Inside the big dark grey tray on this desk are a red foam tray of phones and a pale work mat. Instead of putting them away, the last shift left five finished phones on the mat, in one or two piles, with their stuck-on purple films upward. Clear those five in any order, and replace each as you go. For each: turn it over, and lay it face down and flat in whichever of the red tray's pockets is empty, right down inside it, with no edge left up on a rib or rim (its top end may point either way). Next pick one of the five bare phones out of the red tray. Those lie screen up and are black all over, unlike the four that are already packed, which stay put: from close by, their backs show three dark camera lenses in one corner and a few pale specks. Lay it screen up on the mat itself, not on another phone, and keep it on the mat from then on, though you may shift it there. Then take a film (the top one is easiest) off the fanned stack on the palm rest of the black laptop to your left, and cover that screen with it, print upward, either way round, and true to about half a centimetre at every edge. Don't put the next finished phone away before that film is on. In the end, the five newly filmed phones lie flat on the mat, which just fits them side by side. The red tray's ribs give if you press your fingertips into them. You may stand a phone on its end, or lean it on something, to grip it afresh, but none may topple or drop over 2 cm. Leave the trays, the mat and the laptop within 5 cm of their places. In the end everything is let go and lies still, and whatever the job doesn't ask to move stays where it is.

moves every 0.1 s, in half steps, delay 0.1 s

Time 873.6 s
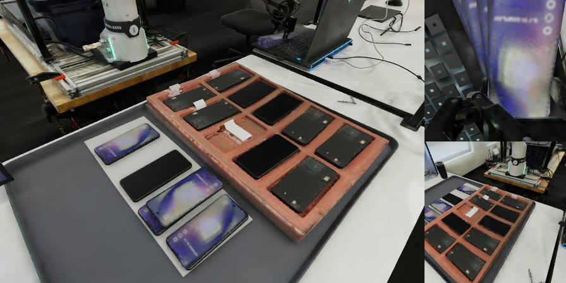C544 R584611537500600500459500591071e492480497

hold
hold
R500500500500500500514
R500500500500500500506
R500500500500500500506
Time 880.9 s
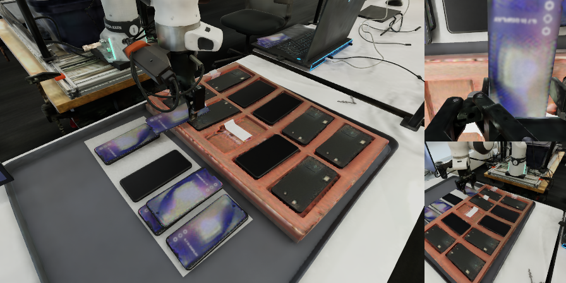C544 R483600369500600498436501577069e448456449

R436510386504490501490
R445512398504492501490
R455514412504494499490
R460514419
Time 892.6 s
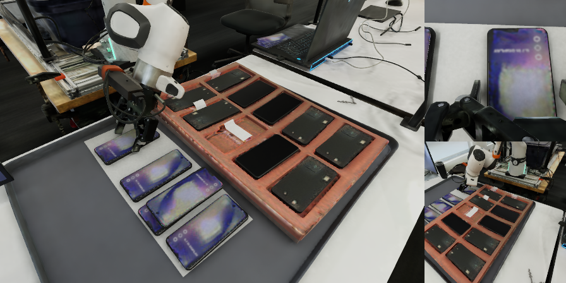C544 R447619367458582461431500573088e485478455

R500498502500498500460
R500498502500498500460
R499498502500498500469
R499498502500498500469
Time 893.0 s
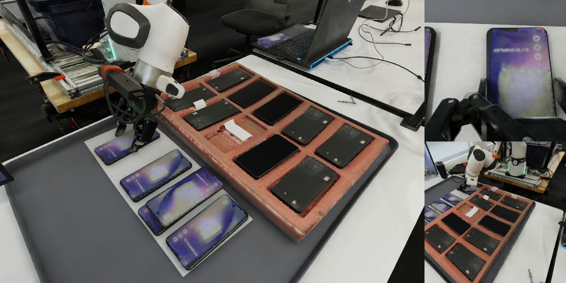C544 R447619367458582461431500572075e485478455

R499498502500498500469
hold
hold
hold
hold
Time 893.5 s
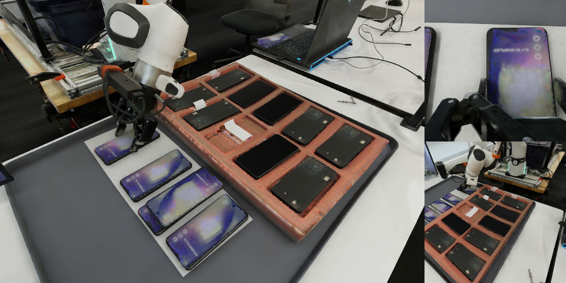C544 R447619367459582460431500572075e485478456

hold
hold
hold
hold
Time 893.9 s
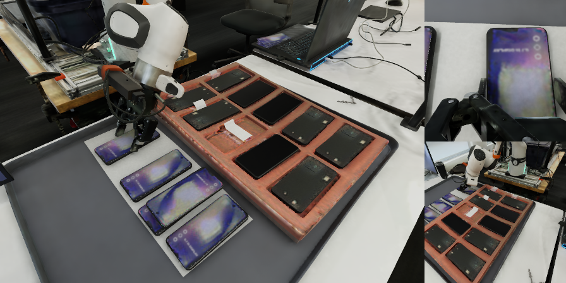C544 R447619367459582460431500572075e485478456

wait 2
R498486500
R500474500
R502446500501502496490
R505424503504504493490
R511424510513508478490
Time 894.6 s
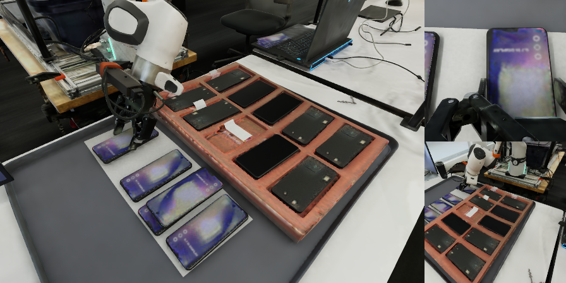C544 R447615365459581459430501571075e481474456

R516434517520514464490
R520450522526516453490
R521458518528518446490
R524458513528520444490
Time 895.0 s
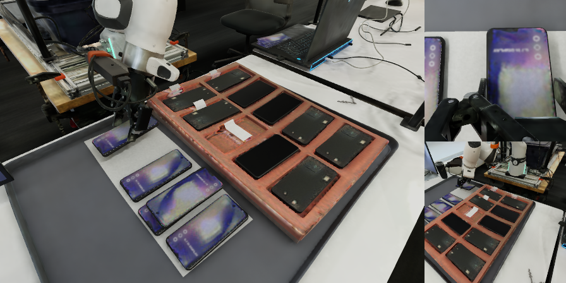C544 R448610368471591469435505576075e464462453

R525454509526518447490
R527454510525518449490
R527458512523516449490
R526464514524514451490
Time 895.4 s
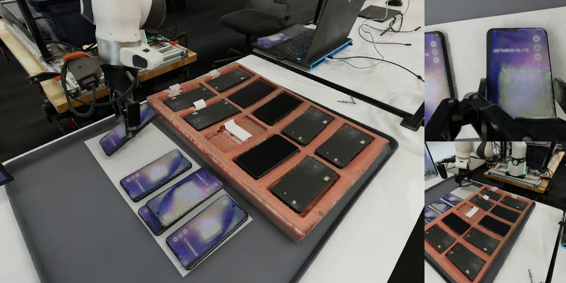C544 R451607368494598483445511583075e443455448

R526468516524514451490
R527470512525514451490
R532468505525514449490
R535468500525514449490
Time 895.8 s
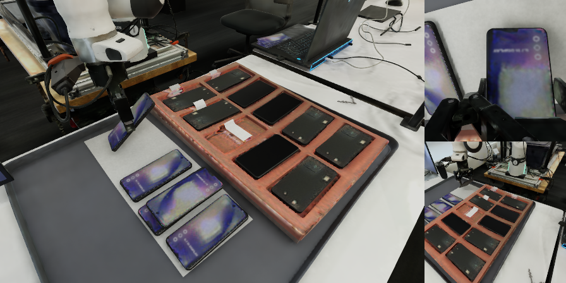C544 R452605372516599495455512589075e434453448

R538466497523514447490
R540468495523514447490
R542468494522516446490
R541470492524516445490
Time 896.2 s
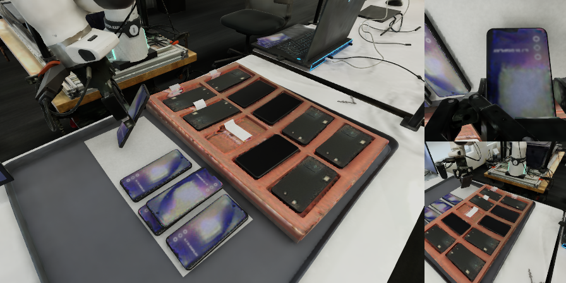C544 R455601374541591504466511593075e429453447

R541474490524516445490
R540476487524516445490
R540476485524516443490
R539476483524516445490
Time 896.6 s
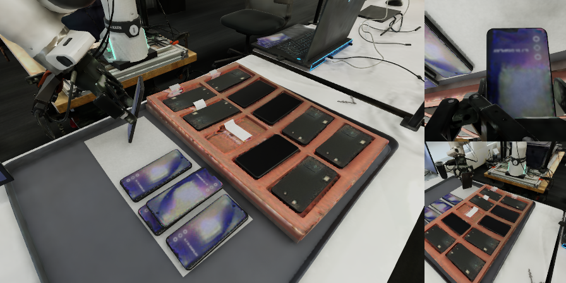C544 R458598375562578511476506597075e424455443

R537476483522516446490
R532488480518514453490
R528496479513512460490
R524500480511508469490
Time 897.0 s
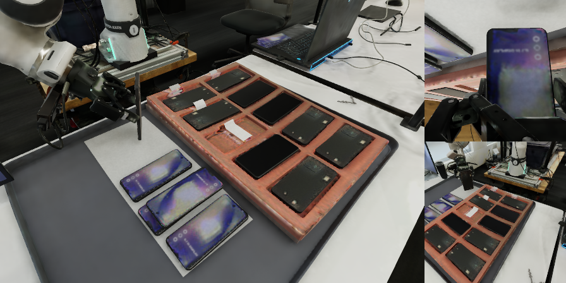C544 R460598376575564512483501599075e420459438

R522502478507506478490
R520500479504504483490
R520500479501504485490e477520479
R518496479501502487490e476518483
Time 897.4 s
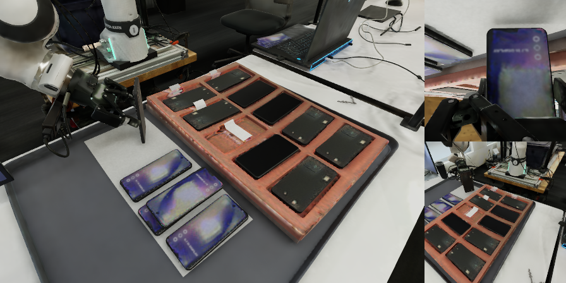C544 R461601376578562513484500599075e418462434

R516492480501502487490
R513490478500502490490
R514490480500502492490
R514488482500502492490
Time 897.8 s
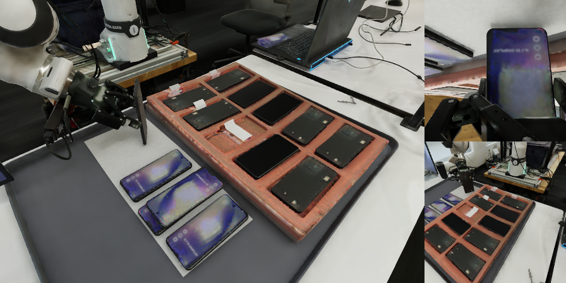C544 R461601375579560513484500599075e417463433

R514488482500502492490
R511490485501502494490
R508492490501502494490
R507494494
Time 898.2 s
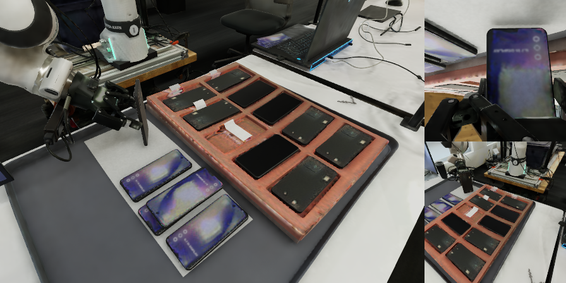C544 R462601374580559512484501599075e416463433

R504494499
R502496500
hold
hold
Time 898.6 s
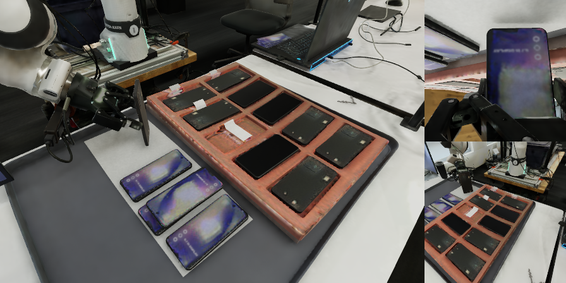C544 R463600373581557512485501599075e415464432

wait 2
R500504502
R500506502
R500510502
R500514502
R500516502
R500518500
R500514498
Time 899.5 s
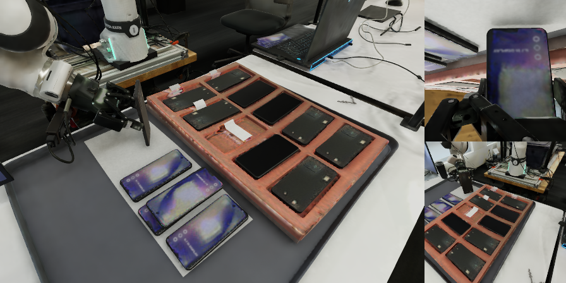C544 R463601374582557512485500599075e415464432

R499512496e490508492
R497510497e491506496
R497508497
R493510497
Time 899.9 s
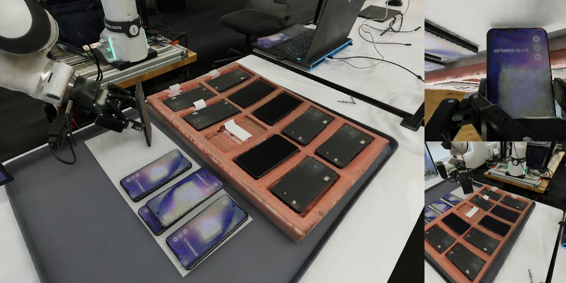C544 R464601374582556512486500599075e414465431

R494512499
R496512499
R496508501
R497506503
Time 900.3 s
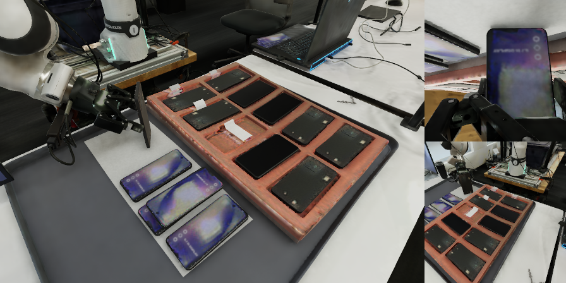C544 R463602373582556511486500599075e414465431

R497506503
R497506503
R497506503
R497506503
R497506503
R497504503
R497504503
R496504501
R496504501
R496504501502500501514
R496504501502500501513
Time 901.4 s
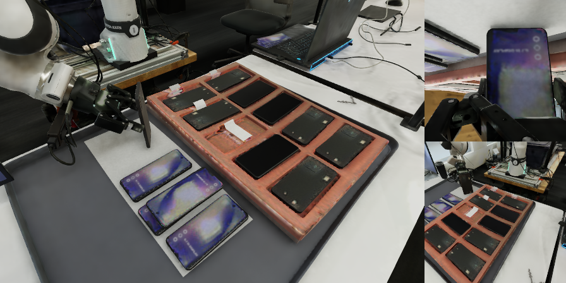C544 R463602373581557512485501599078e414465431

R496504501502500501513
R500500502501500498507
R506492501
R506488499
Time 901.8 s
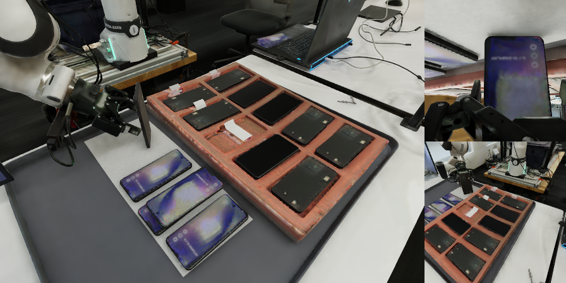C544 R462604374580558512485500599088e414465431

R505486497
R505486497
R506488499
R504490499
R502492500
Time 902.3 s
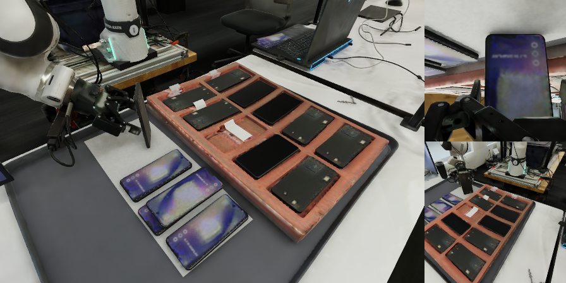C544 R463603373581557513484500599088e414465431

R489484496499502506500
R476474495499502513500
R468454495497502530500
R463440498496502544500
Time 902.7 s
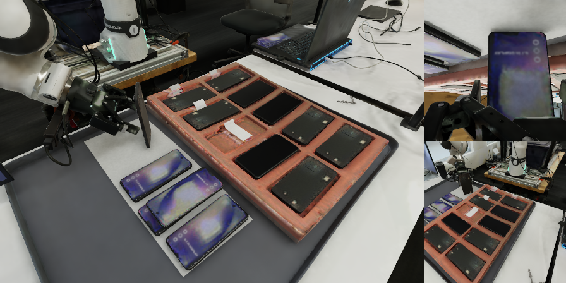C544 R461601372580559511485501599088e415463434

R473432506495502557500
R485430514492502563500
R494430520491500566500
R495434524491502566500
